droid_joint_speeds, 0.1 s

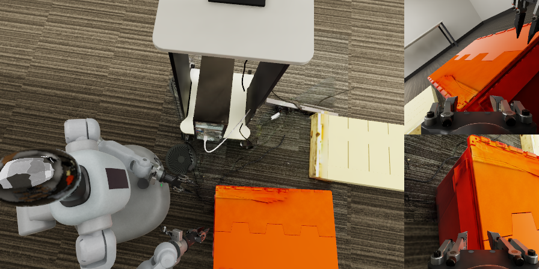R joints -95 29 42 133 -12 -41 -37, 386 -297 345, 61 12 -78, 77 -33 55, 31. L joints 83 -75 6 -116 37 12 2, 375 -91 349, 80 -56 -21, -57 -61 -55, 50. Camera 404 -132 1655, 6 24 -97, 97 -23 0

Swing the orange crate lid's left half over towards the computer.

[0.68, 0.14, -0.55, -0.07, -0.95, 0.01, -0.75, 0.69, -0.53, 0.00, 0.35, 0.27, 0.02, 0.17, 0.03, 0.48]
